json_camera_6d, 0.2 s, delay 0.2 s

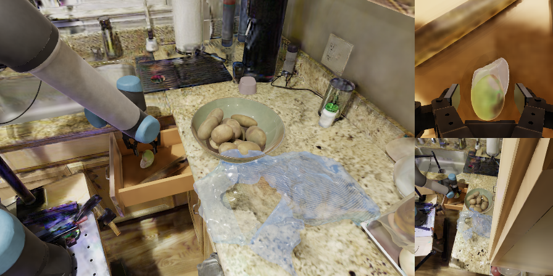R -239 52 938, 2 78 63, -99 11 -11, 58. Camera 606, 0 -71 -70
{"arm": {"position": [-0.239, 0.052, 0.938], "rotation": [0.156, 0.622, -0.768, -0.988, 0.112, -0.109], "gripper": 0.058}}

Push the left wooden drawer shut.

{"arm": {"position": [-0.252, 0.042, 0.909], "rotation": [0.014, 0.649, -0.760, -1.000, 0.014, -0.006], "gripper": 0.058}}
